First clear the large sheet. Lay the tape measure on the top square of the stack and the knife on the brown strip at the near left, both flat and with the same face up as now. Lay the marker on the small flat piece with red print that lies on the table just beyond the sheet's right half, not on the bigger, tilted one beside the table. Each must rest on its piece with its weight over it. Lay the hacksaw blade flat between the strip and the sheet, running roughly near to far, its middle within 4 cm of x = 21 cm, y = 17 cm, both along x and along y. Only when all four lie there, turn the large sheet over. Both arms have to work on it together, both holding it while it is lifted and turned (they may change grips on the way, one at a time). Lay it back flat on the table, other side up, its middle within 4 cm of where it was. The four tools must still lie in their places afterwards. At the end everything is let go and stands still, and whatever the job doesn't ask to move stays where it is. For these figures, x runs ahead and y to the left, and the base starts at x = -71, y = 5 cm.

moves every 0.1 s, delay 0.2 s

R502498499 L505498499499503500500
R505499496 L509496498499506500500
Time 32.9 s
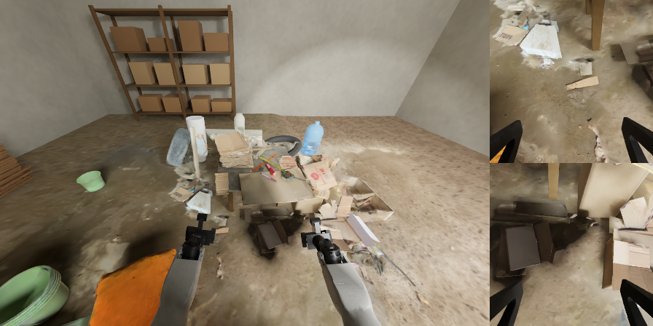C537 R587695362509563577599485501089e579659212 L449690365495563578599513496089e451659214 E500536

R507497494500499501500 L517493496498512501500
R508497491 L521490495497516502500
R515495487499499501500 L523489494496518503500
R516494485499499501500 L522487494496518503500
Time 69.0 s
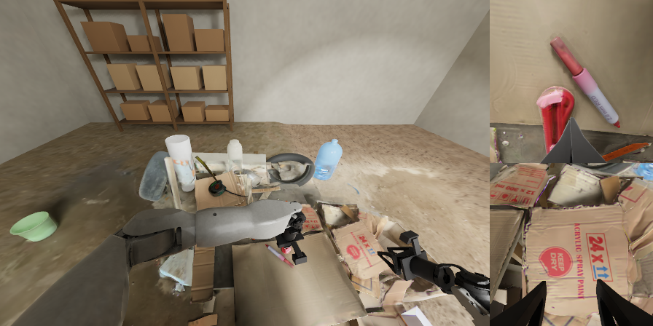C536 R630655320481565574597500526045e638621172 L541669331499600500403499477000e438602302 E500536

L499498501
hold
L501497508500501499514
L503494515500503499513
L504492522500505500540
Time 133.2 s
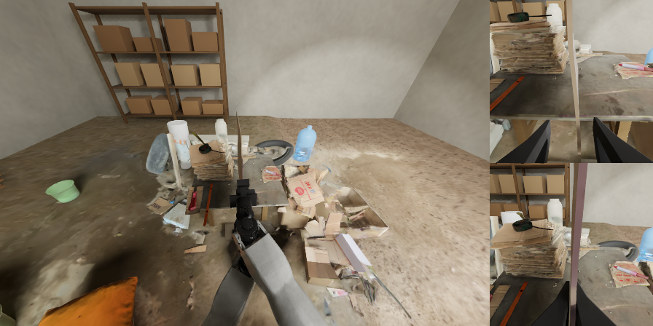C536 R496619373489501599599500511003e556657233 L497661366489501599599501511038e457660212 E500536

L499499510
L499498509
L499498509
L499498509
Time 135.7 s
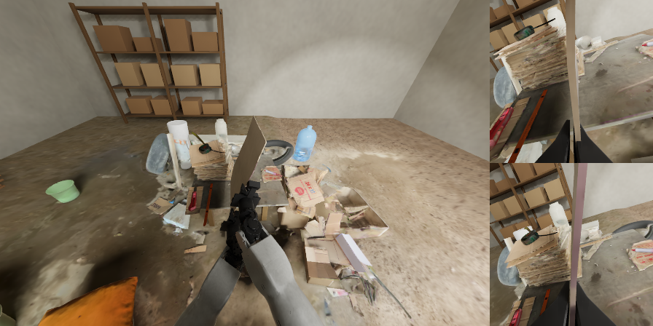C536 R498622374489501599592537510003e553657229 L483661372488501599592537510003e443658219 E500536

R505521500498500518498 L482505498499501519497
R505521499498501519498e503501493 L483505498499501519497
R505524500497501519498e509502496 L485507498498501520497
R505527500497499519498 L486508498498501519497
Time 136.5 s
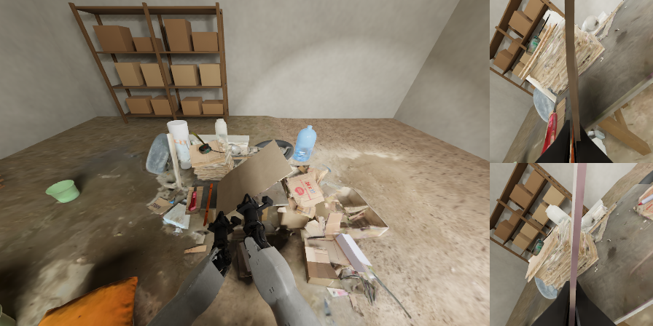C536 R503639375489500599560580507003e555658223 L470665371488500599560579507003e424652223 E500536

R509534501498500518498 L498509501498502519497
R508532500498500519498 L499507502498502519497
R507534501498500518498e504501498 L500509501498501519497
R506532501498500516498e510501502 L502508501498501517497e494496507
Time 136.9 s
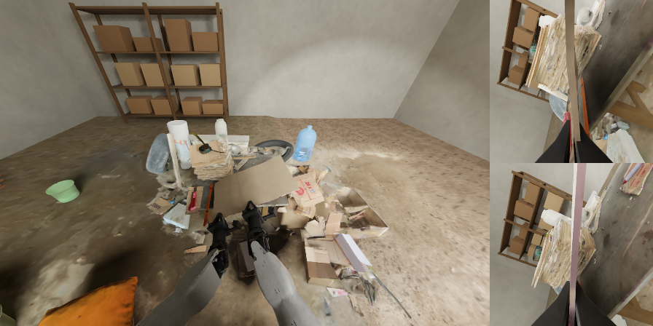C536 R507652375489500599537593504003e556658221 L469668371488501599537593504003e419649226 E500536

R502521500498499511498 L502505502499501511497e499498504
R504515501499499508498 L503502501500501508497
R503515501500500508498e505500503 L502502501500501509497
R501515501499500508498e508501504 L503504501500501509497
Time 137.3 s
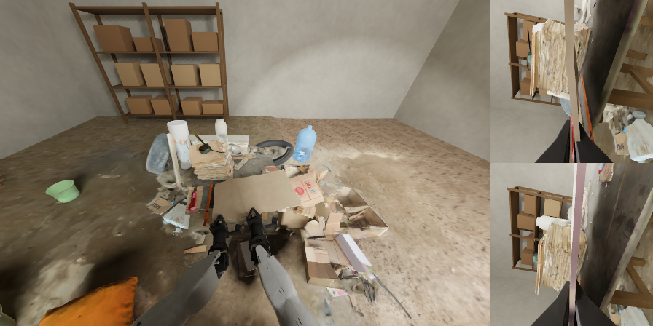C536 R510664375490501599518598501003e557658220 L469671371489501599518598501003e416647229 E500536

R500512500499499506498 L502505500499501506497e502501500
R500508502500498505498 L502502501500501505497e505503498
R500505501501499504498 L503501500501501504497
R499507500500499504498e509500505 L502503499500500504497
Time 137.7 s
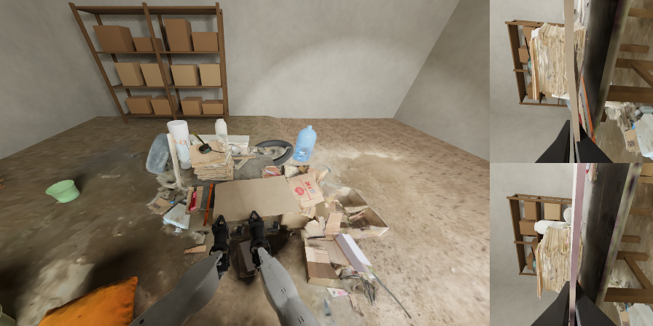C536 R512669375491501600507600500003e559659221 L471673371489501599507600500003e415647231 E500536

R499508500499499504498e512501506 L502503499499500504497
R499507501499498504498 L502504499499501504497
R501504502 L504501501500502503497e506504496
R499501501 L501499501e507504495
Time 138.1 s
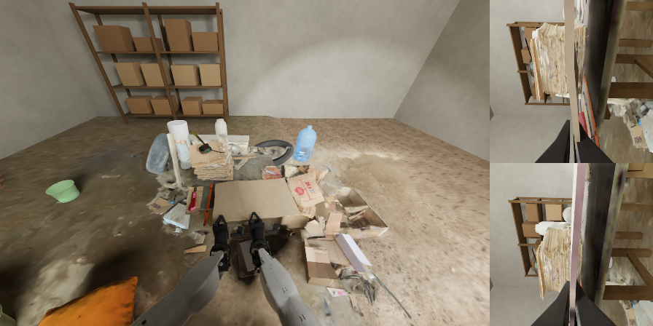C536 R512673375490501600502600499003e560659222 L471674371488501599502600499003e416647231 E500536

R498499501
R497500500 L501501498
R497500500 L501501498
R497500500 L500501498
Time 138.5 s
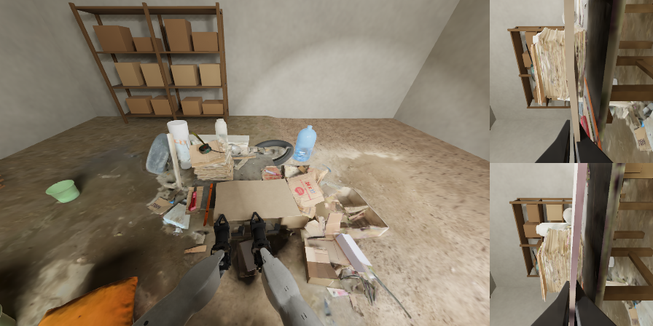C536 R514673376490500599500600500003e561659222 L472673372490501599500600499003e418648230 E500536

R497500500 L501501498
R498500500 L501501499
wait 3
R494505498500501500498 L496505499
R490510497 L491511499501502500497
R491509497 L493511498
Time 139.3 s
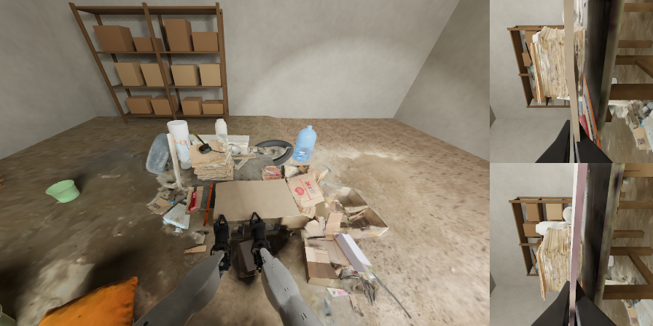C536 R513673376489500599500600500003e561659222 L471673372489501599500600499003e418648230 E500536

R494510498500501501498 L495511498
R497510499e507500507 L498509500e509505494
R498510500e510500508 L499510500e511506493
R498509500 L502512498
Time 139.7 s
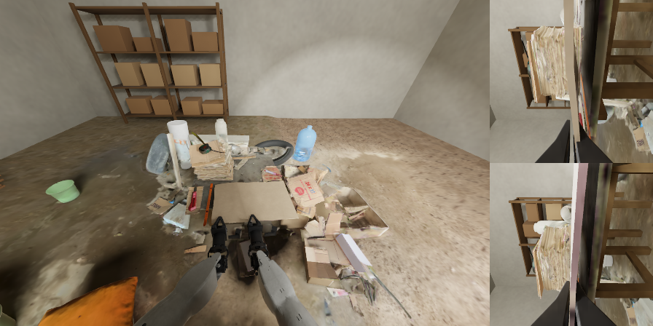C536 R510677375491500600500600500003e559658222 L468677372491500600500600500003e418648229 E500536

R501507500 L503509499
R501506500 L500506500
R500506501 L500506500
R500507501e506500506 L501507500
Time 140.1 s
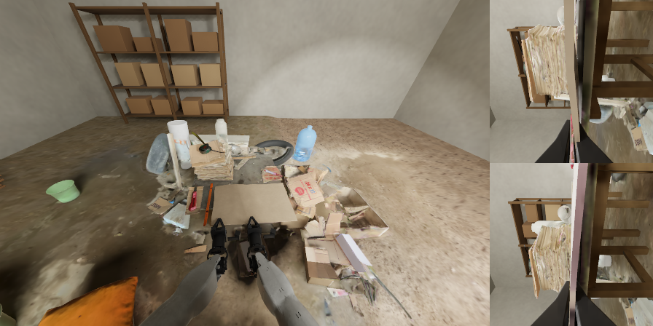C536 R510681374491500600500600500003e561658224 L468681372491500600500600500003e421650227 E500536

R500505501e509500507 L501506500
L502502500e506503496
R502498501 L503499500e506503496
R502498501 L504500499
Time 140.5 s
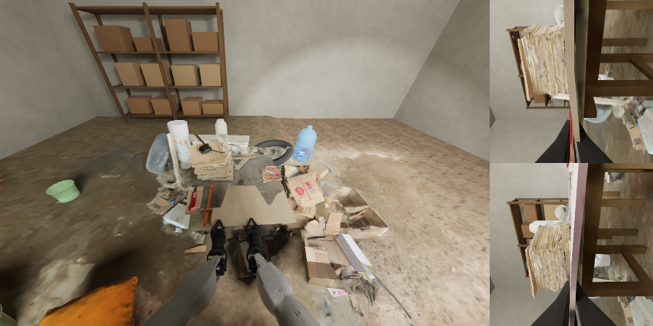C536 R509684374491501600499600499003e562658226 L467683372491500600499600500003e421650227 E500536

hold
hold
R501499500500501500538 L501499500500500500538
R501499501500501500538 L501499500500500500538
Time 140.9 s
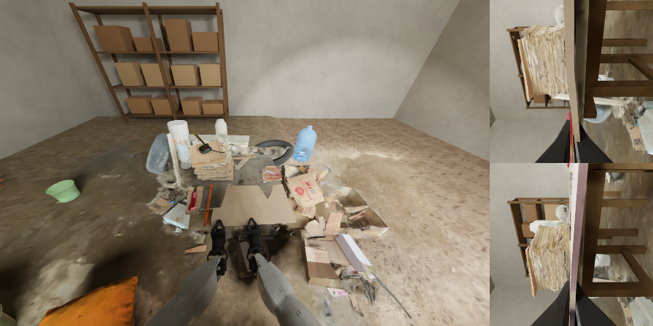C536 R509683374491500600500600500003e562658226 L467683372491500600500600500003e423651226 E500536

R501500500500501500530 L501500500500500500529
R502501501499501500509 L499501500499500500509
R502502500
hold
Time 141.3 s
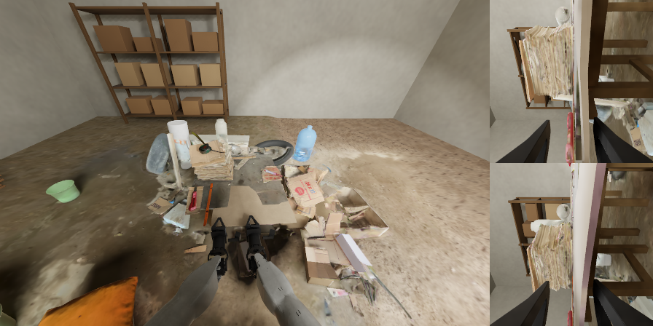C536 R509683374490500600500600500040e562658226 L468683372491500600500600500039e423651226 E500536

hold
R501501494 L500500495
R501501488 L500500489
R502500475 L500501475
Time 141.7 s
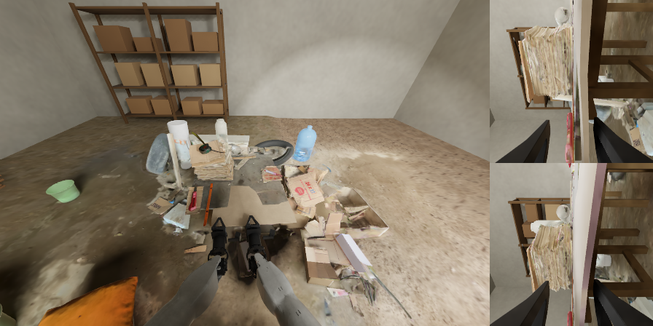C536 R509682375491500600500600500040e563658225 L468683371491500600500600500039e423651225 E500536

R502505466 L500503467
R502508470 L499504472
R503507476 L499504477e500501478
R503504480 L499501481e502502479
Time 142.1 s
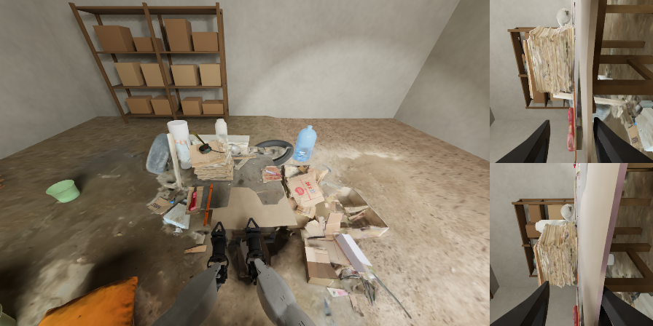C536 R508680367491499600498600501040e564659219 L469683363491501600501600499039e421651220 E500536

R503500483 L499499483
R502501485 L502502484
R502503486 L501501487
R501504489 L500501491
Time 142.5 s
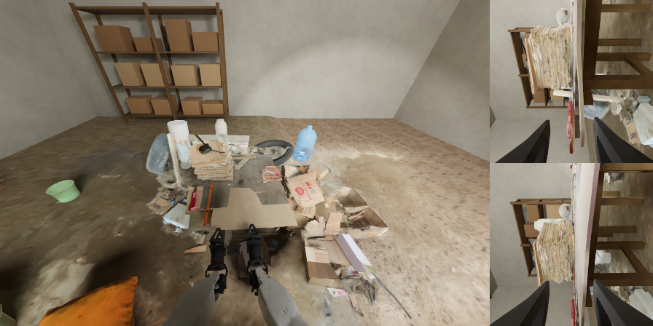C536 R509681360491500600499600500040e566660213 L469683356491501600500600499039e420651213 E500536

R501503490 L498501492e504502488
R501501491 L498500492e505502487
R501501490 L499502490
R501503490 L501501491
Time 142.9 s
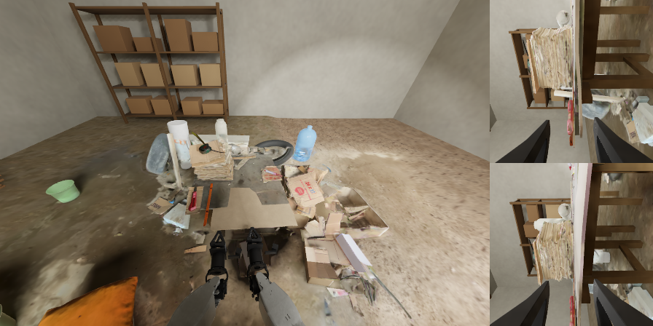C536 R509681357491500600499600500040e567660210 L469683353492500600499600500039e420651210 E500536

R502503493 L500500495
R501502497 L499500498
R501501499
hold
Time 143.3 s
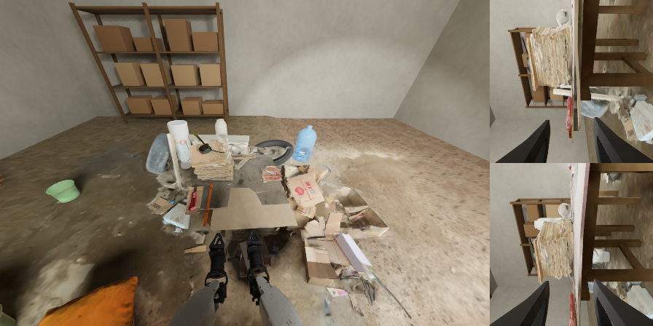C536 R510682354491500600499600500040e568660208 L470683350492501600500600499039e421651207 E500536

hold
hold
hold
hold
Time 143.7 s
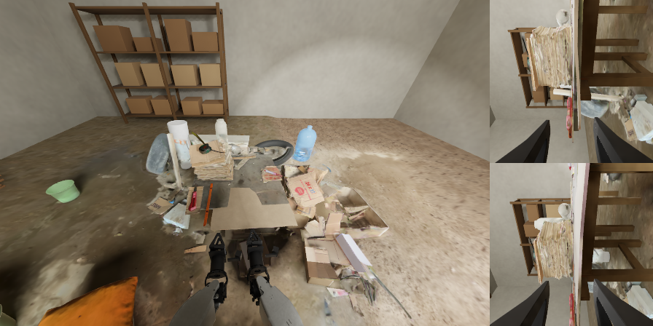C536 R510682354491500600499600500040e568660208 L470683350492501600500600499039e421651207 E500536

hold
hold
hold
hold
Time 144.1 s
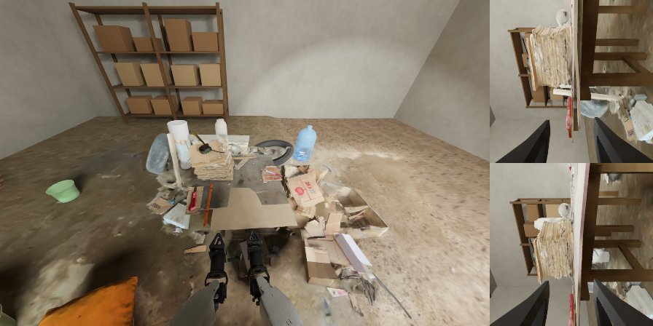C536 R510682354491500600499600500040e568660208 L470683350492501600500600499039e421651207 E500536

hold
hold
hold
hold
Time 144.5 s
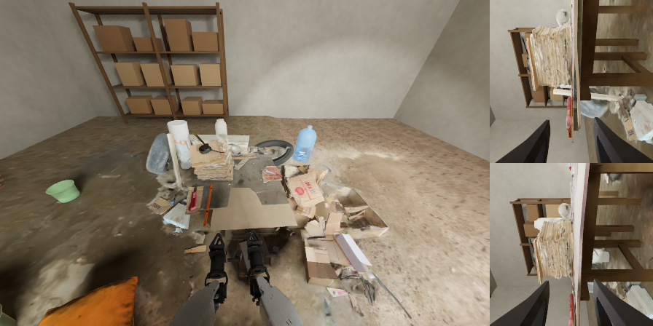C536 R510682354491500600499600500040e568660208 L470683350491501600500600499039e421651207 E500536

done
